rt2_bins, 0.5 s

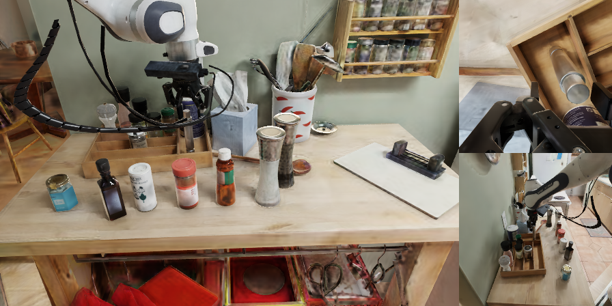R 620 135 138, 2 0 -100, -51 86 -1, 59. Camera 176 -568 494, 55 66 -50, 76 -65 -3

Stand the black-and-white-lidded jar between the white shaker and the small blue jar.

0 97 167 164 127 127 156 21
